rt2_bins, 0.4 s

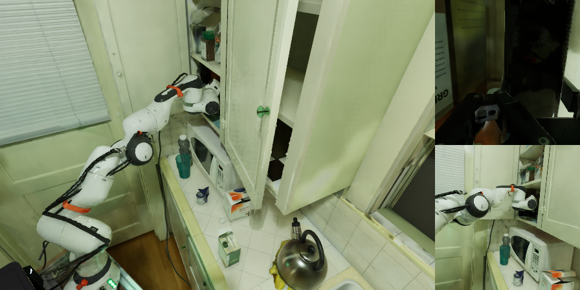R 930 223 483, 68 73 -3, -73 68 0, 58. Camera -77 -654 1006, 64 49 -59, 61 -79 1

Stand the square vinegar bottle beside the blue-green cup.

0 113 114 128 127 128 119 194
